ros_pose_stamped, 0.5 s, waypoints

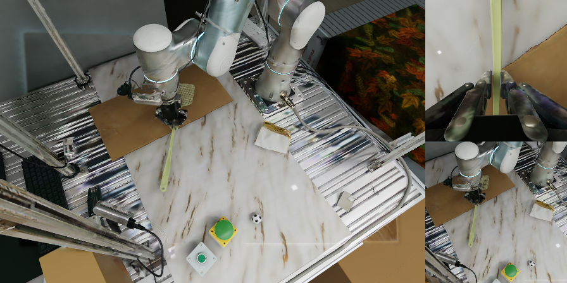R 494 1 54, -1 1 -100, 83 -55 -1, 10. Camera 613 514 895, -24 -40 -89, -88 47 2
pose: {position: {x: 0.4936, y: 0.0014, z: 0.0542}, orientation: {x: -0.882, y: -0.472, z: 0.000, w: 0.006}}
gripper: {position: 0.0104}

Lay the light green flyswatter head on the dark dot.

pose: {position: {x: 0.5234, y: -0.0415, z: 0.0463}, orientation: {x: -0.892, y: -0.452, z: 0.001, w: 0.000}}
gripper: {position: 0.0000}
